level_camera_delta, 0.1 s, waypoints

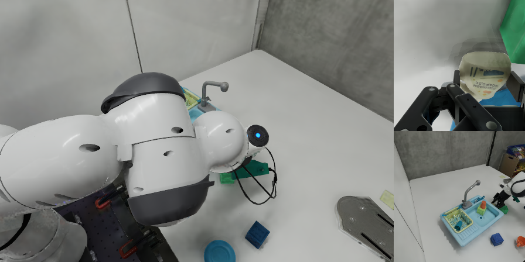R 153 796 560, -6 91 41, -99 2 -17, 62. Camera 828, 0 75 67, 100 0 0

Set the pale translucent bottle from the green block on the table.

R530483501500497503460
